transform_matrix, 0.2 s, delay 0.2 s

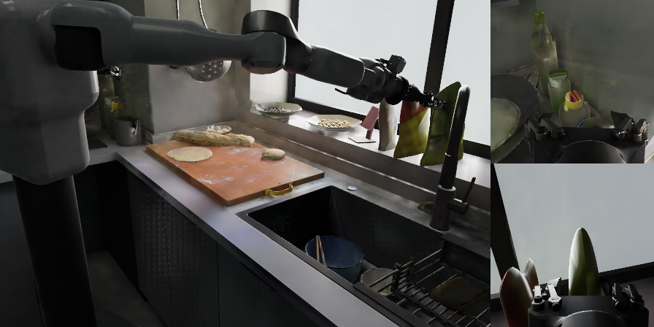R 805 -732 290, 79 -51 -33, -55 -83 -4, 62. L 570 472 284, 66 46 -59, 57 -82 0, 87. Camera -490 -921 553, 77 53 -35, 56 -83 0
right matrix: 0.253 -0.552 0.794 0.805 -0.218 -0.833 -0.509 -0.732 0.942 -0.044 -0.331 0.290; gripper: 0.062
left matrix: 0.480 0.574 0.664 0.570 0.338 -0.819 0.463 0.472 0.810 0.003 -0.587 0.284; gripper: 0.087

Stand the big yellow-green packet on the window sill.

right matrix: 0.255 -0.553 0.793 0.796 -0.216 -0.832 -0.510 -0.727 0.942 -0.042 -0.332 0.292; gripper: 0.063
left matrix: 0.480 0.573 0.664 0.570 0.338 -0.819 0.463 0.472 0.810 0.003 -0.587 0.284
